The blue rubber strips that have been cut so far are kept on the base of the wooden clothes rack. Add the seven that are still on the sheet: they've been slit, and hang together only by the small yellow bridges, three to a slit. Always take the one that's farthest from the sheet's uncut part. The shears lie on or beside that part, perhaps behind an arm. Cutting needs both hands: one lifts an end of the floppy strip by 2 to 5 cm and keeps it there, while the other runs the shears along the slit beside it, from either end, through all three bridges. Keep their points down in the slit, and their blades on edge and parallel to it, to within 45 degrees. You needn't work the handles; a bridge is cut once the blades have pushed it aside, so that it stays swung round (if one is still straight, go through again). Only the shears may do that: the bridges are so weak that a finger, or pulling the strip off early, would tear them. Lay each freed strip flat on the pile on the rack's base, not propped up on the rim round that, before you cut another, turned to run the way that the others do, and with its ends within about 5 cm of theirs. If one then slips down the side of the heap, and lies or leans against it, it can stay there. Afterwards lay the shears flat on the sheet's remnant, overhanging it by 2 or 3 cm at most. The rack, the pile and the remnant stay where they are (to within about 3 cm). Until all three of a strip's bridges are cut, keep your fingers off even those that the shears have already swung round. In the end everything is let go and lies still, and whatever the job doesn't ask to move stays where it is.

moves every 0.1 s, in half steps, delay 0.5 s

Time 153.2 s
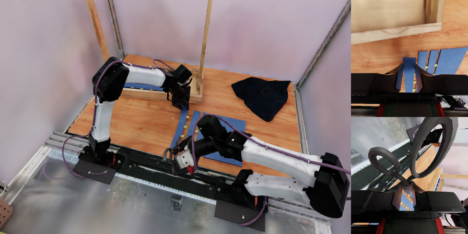C550 R497673347415552498457433560025 L513696426538587533592470473036

R500504517
R497496510
R493488500504494505490
R492486497504496505490
R493484502504494505490
R494482511502494507490
R494482511502496507490
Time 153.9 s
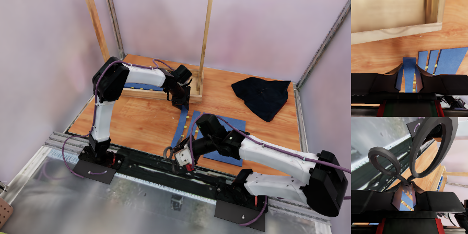C550 R498676350416555500457435563025 L513696426538587533592470473036

R494482508504496505490
R492482501502496504490
R493482500502496504490
R490478507502496504490
R488476513502496504490
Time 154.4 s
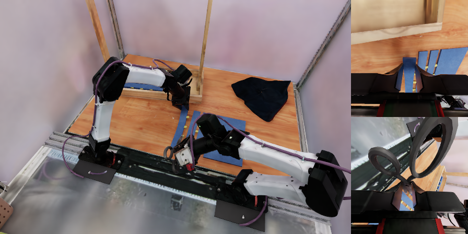C550 R499676351416555499457435562025 L513696426538587533592470473036

R489478512502496504490
R492484507
R497488500
R496486499502496504490
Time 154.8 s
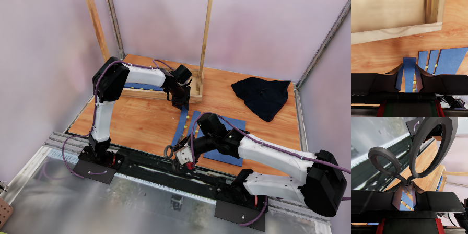C550 R499676351416554500457435562025 L513696426538587533592470473036

R496486505502496504490
R494486511502496504490
R494486515
R494488518503496502490
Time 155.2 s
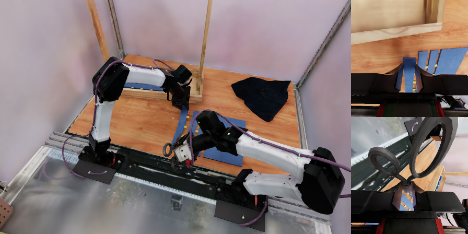C550 R498675353416554499457434562025 L513696426538587533592470473036

R495486516505496504490
R495486516505496504490
R496486512506496505490
R495486506506496505490
R495484504506496505490
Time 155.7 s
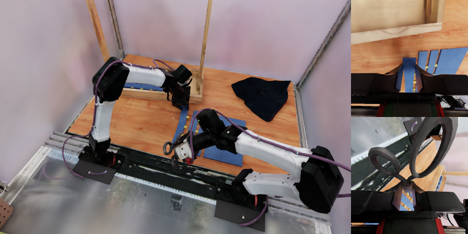C550 R498675354416554499457435563025 L513696426538587533592470473036

R494484501505496504490
R500486507505496504490
R503488512505496504490
R505488516505496504490
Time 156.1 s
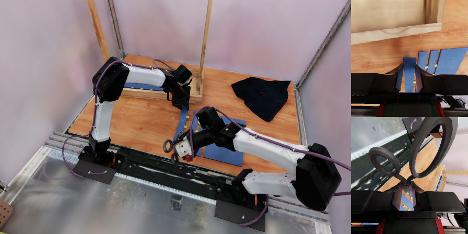C550 R498675356416554499457435563025 L513696427538587533592470473036

R508494516503496502490
R507498510
R509504504
R510506497496494499490
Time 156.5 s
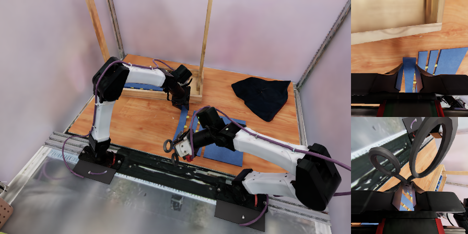C550 R498675357416554499457435563025 L513696427538587533592470473036

R506506492494494501490
R502506487493496500490
R501506486493496500490
R501506486491496498490
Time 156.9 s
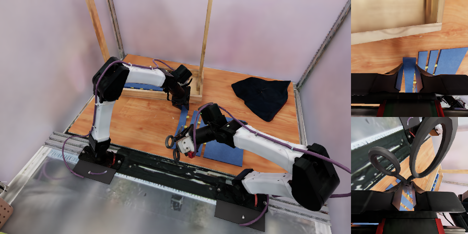C550 R499673361415553502459432560025 L513696427538587533592470473036

R502506487491496498490
R502506487493498500490
R500504490494498501490
R500504493
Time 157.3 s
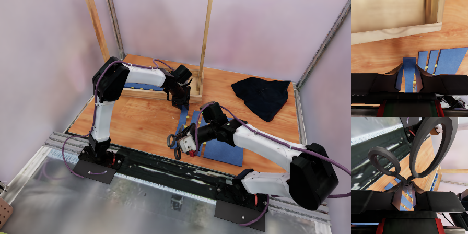C550 R500673362415552502459431559025 L513696427538587533592470473036

R501504496
R502504497
R502504497
R502504497
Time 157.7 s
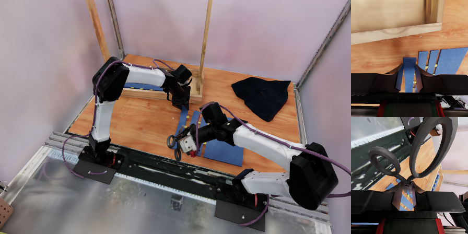C550 R500673361415552499458432560025 L513696427538587533592470473036

R505506506
R509508514
R508508513
R504508508
